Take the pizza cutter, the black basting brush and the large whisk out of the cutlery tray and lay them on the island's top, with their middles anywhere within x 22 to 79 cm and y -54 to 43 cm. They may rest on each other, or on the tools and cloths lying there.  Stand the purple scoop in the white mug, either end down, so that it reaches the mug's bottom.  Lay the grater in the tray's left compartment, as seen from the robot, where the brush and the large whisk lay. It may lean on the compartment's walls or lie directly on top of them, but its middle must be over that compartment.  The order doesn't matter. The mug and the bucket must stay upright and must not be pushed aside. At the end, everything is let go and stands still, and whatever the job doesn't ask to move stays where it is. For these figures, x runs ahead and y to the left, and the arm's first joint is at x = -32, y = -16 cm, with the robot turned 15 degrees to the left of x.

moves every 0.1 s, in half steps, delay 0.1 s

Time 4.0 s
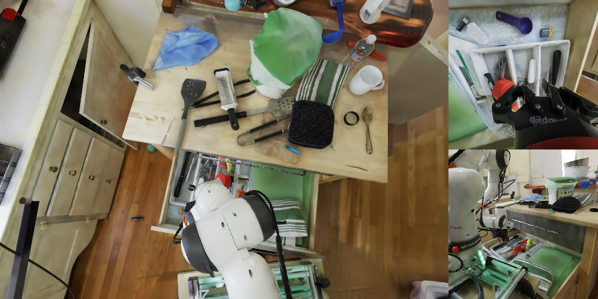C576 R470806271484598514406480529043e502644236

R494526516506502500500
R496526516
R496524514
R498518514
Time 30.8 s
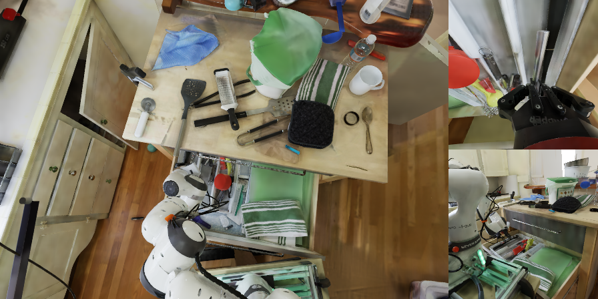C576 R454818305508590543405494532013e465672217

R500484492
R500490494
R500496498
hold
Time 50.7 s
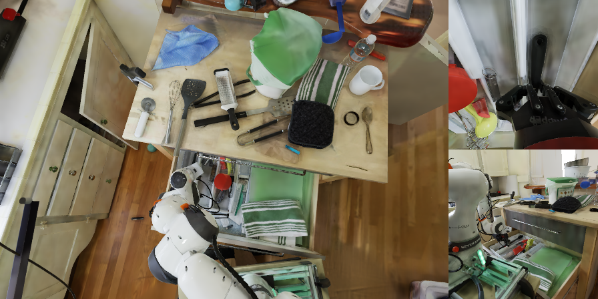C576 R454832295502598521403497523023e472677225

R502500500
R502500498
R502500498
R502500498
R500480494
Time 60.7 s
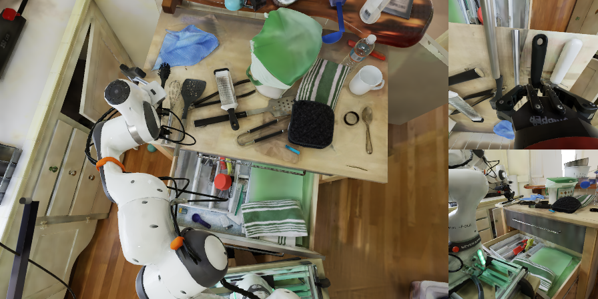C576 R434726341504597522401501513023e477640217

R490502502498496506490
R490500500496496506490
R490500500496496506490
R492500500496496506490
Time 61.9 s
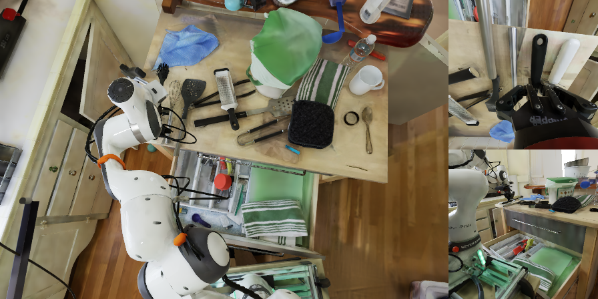C576 R433727341500598521401498511023e477640218

hold
hold
hold
R502500500502500500515
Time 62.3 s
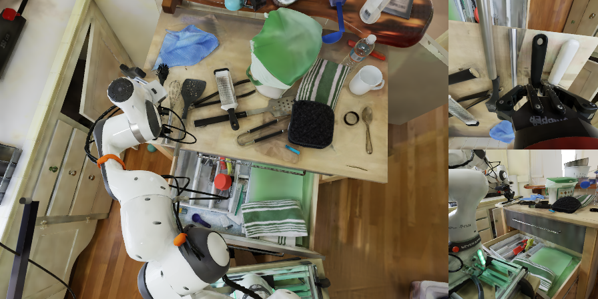C576 R433727341500598520401498511023e477640218

R502500500502500500515
R502500500502500500515
R502500500502500500507
hold
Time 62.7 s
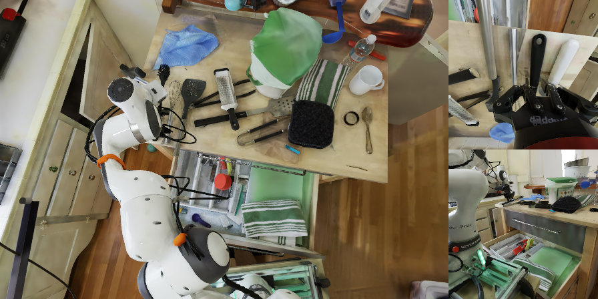C576 R433727341500598520401498511038e477640218

hold
hold
hold
R504500498
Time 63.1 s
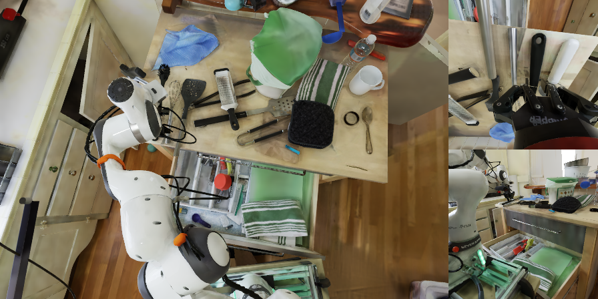C576 R432727341500598521401497511038e477640218

R504502496
R502500496
R500472490
R498442484
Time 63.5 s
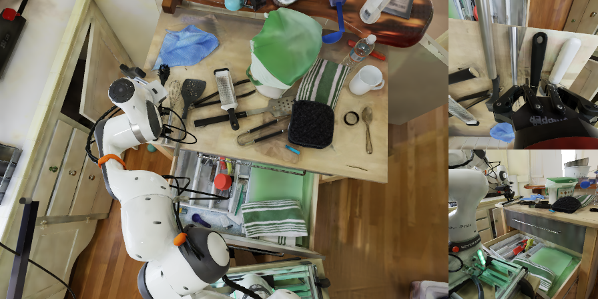C576 R433727342500598521401497511038e478640218

R515410474498498500515
R533388467496496498515
R563404463494494496511
R585428464492492496500
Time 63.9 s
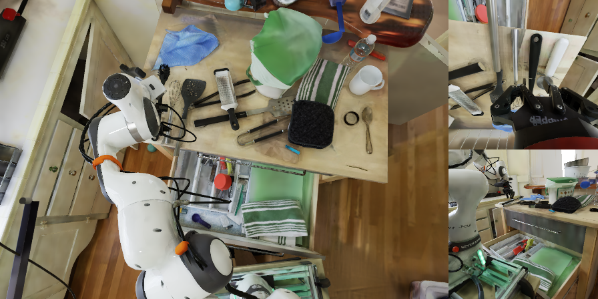C576 R434715341498597523401496510051e479634215

R595456464492490498500
R601478466492490496500
R601486470492488498500
R597488476494488498500
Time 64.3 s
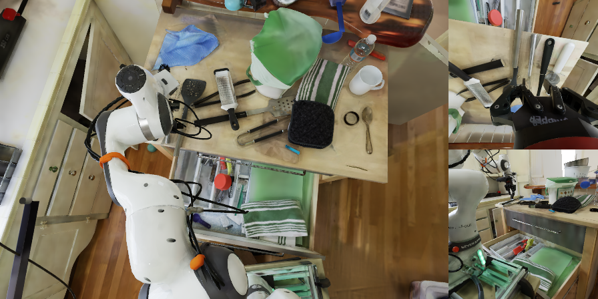C576 R447708338498598520400496506052e485625211

R596488482496488498500
R598486484498488498500
R594484486498488500500
R596484486498486500500
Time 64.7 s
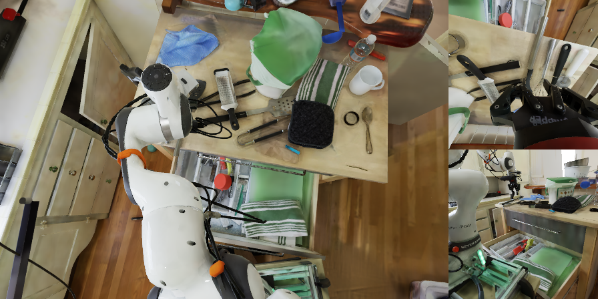C576 R461707336497598518400497500052e491619210

R598482488498486500500
R594482488498486500500
R594482488500488500500
R594480490500488500500
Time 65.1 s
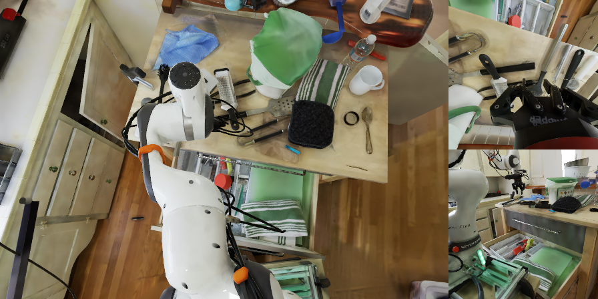C576 R475705334495599516400496494052e498614208

R592480490500488498500
R594480490500486498500
R596480492498486498500
R594480492498488498500
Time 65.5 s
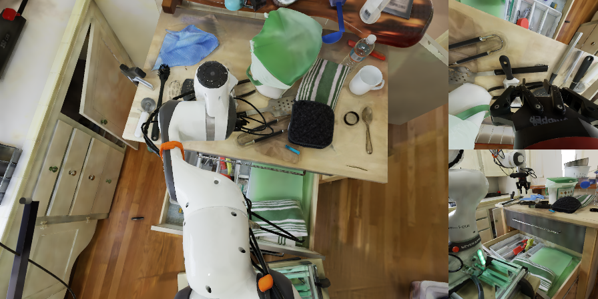C576 R489704333493599515401495489052e504610207

R566484495500492498500
R558484493498492498500
R548486493498492498500
R548486495498492498500
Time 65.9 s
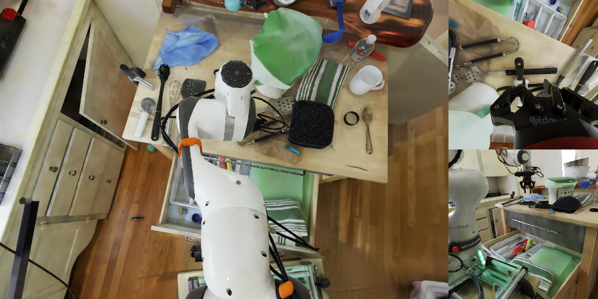C576 R499702332492599514401494485052e509608206

R546488495498494496500
R542486495498494496500
R534486495496496496500
R530486497496496498500
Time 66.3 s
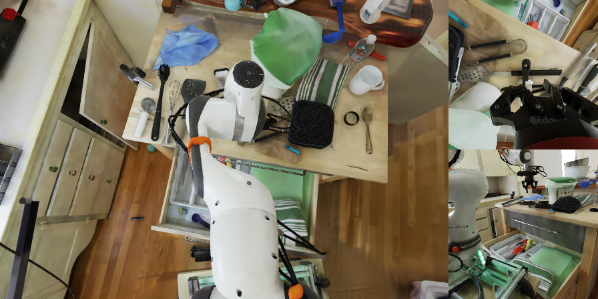C576 R505702331492599514402494482052e511607206

R528488497
R528488497496496498500
R528488497
R524488497
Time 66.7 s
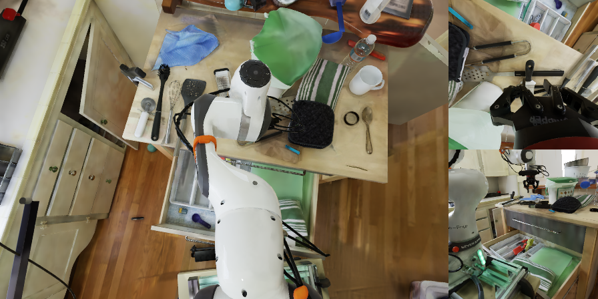C576 R508701331491599514402494481052e512607205

R518488496
R512488496
R508488498
R506490498
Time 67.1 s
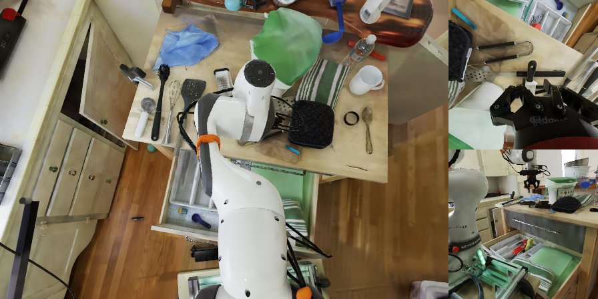C576 R510701331491599514402494480052e513607205

R506490500
R504490502
R502492504
R500496506
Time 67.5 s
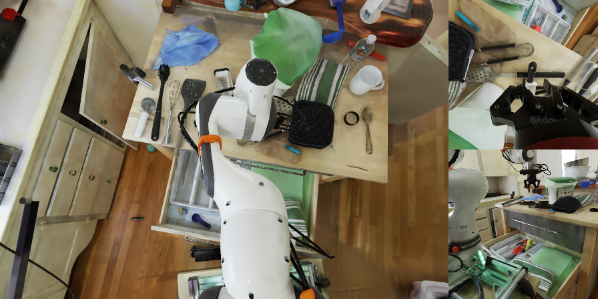C576 R511700330492599512402494480052e514607205

R500500506
R500502504
R500504504
R500504504
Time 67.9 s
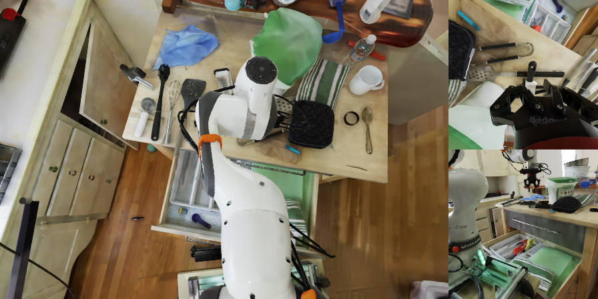C576 R511699330491599512402494479052e514607205

R500504504
R502504504
R502504504
R502504504
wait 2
